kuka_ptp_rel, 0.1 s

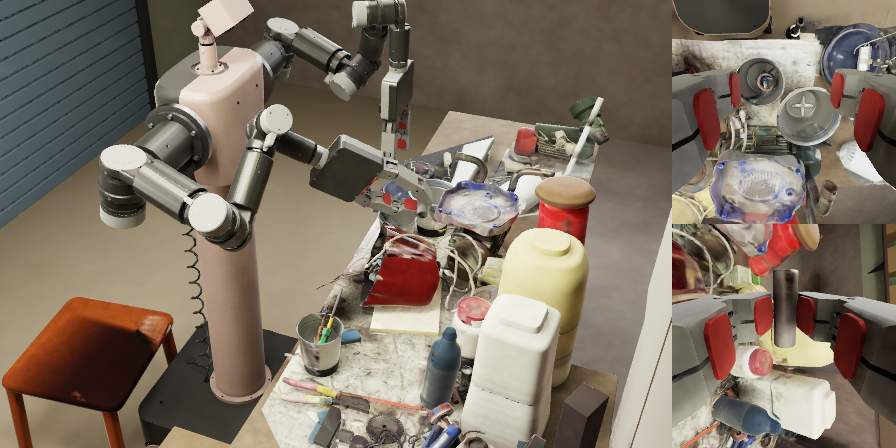R joints -10 74 41 -108 41 90 -29, 555 -61 344, 77 39 -50, 57 -9 82, 24. L joints -165 -108 123 -76 -44 144 119, 390 278 254, -1 6 -100, 6 100 6, 100. Camera 883 -1532 1310, -29 77 -56, 94 35 0

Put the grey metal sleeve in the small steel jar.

R: PTP_REL {A1 -0.22, A2 -0.68, A3 -0.07, A4 -2.12, A5 0.24, A6 -0.41, A7 -0.31}
R: GRIP(23.8)
L: GRIP(100.2)
